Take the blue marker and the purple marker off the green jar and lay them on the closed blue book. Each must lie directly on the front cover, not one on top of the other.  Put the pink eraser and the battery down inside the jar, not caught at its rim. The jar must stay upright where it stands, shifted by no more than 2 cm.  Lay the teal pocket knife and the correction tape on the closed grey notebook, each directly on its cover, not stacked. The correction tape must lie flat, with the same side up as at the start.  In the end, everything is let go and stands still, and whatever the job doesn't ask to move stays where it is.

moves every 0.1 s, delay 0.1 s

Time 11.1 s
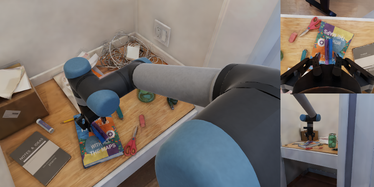C550 R459672354503600495424499435050

R548497560504520513485
R549504560504520513485
R547507558504520512490
R542508550503517510500
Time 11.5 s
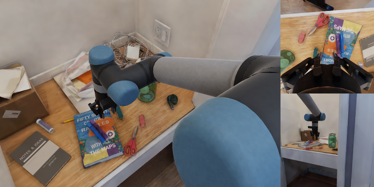C550 R469670367493600498415493447038

R536507543502515509500
R526505530502510506500
R517504520501507504500
R510503511501504502500
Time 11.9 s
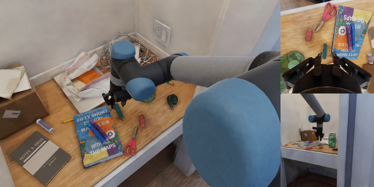C550 R477671377485599501410487458036

R506502506
R503502503
R502502501
R502502501
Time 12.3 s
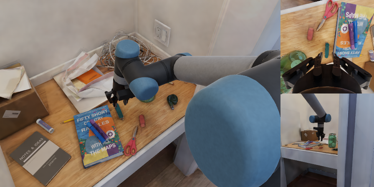C550 R479671379484599502409487460036

R501502500
hold
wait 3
R497512503495502498500
R494523507491505497500
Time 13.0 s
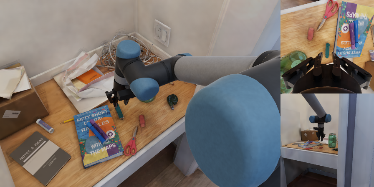C550 R479672379484599502409486460036

R492533507491505497500
R492539506493504497500
R493536503495502498500
R494531501
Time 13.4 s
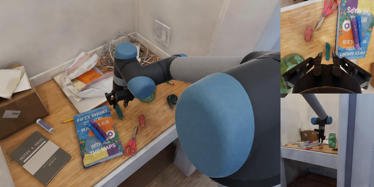C550 R478679380487599496408486465036

R495524500
R495518500
R495511501
R496506501
